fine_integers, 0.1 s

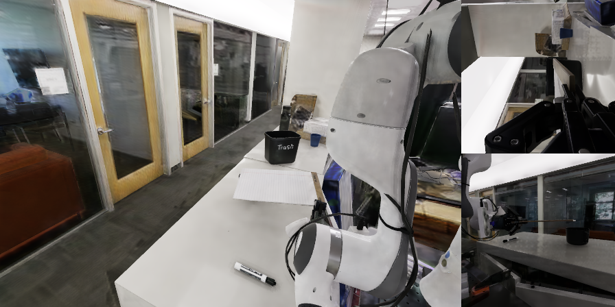R 356 -51 141, 23 -97 4, 2 -4 -100, 6. Camera 275 600 565, 49 -77 -40, -84 -55 3
35581,-5074,14060,-2285,20471,-21298,647

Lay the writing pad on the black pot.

39899,-7636,12896,-2392,20713,-20861,0
